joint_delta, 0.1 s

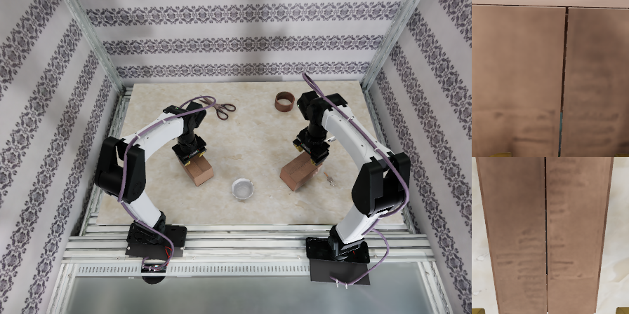R joints 21 97 85 -79 0 69, 275 -192 154, -2 -1 -100, -74 -67 2, 51. L joints -17 93 67 -63 0 -63, 270 212 92, 2 1 -100, 69 -72 1, 39. Camera -193 -7 925, 50 6 -87, 9 -100 -2

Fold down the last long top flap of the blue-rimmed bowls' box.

R500500500500500500501 L503497477521528516502
